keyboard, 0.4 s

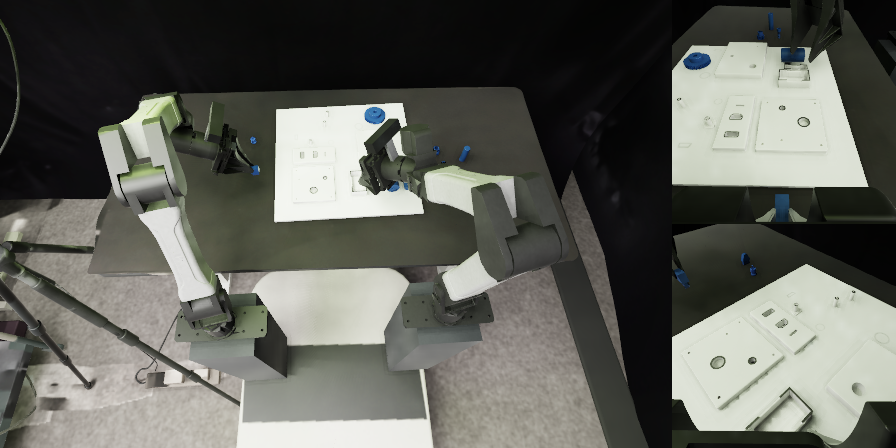R 74 764 528, -65 54 53, 64 2 77, 46. L -225 751 547, 88 48 6, 7 -1 -100, 9. Camera 830, -1 89 46, 100 1 0

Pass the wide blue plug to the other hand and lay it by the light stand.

R> d27 s16 k1 e16 l1 x1 L> a13 f39 s2 x9
